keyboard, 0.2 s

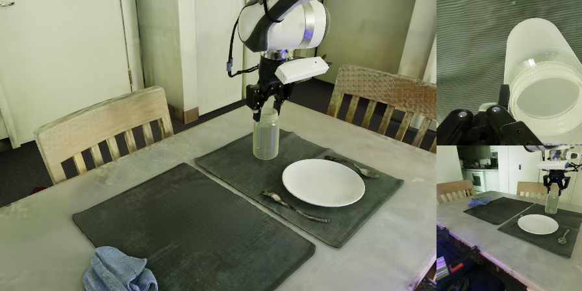R 127 430 894, -6 99 9, -83 0 -55, 63. Camera 565, 0 50 86, 100 0 0

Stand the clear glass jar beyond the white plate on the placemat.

> f6 x40
